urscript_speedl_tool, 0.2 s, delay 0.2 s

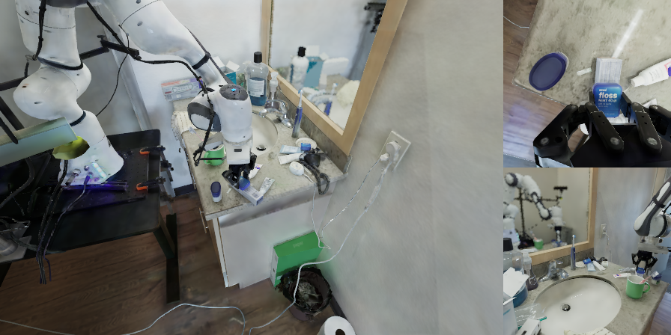R -32 610 565, 2 100 4, 68 -5 73, 42. Camera 658, 0 69 72, 100 -1 0

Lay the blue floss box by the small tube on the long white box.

speedl(in_tool([0.002, 0.001, 0.000, 0.00, 0.00, 0.00]), a=5)
rq_move(250)
